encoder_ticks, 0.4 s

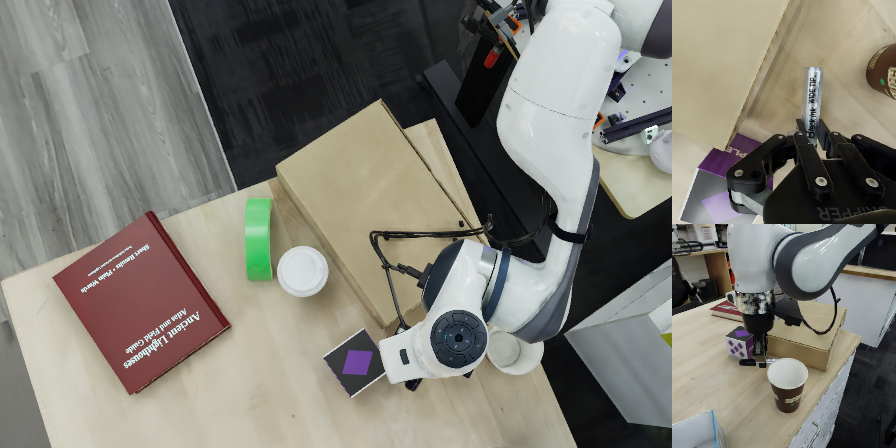R joints 12 38 21 -91 -15 127 7, 610 339 44, -1 0 -100, -50 87 1, 20. Camera 770 309 1350, -11 -18 -98, -85 52 0
2182,2486,2283,1016,1875,3495,2132,20

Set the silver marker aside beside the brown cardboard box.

2189,2510,2273,1014,1867,3523,2138,42
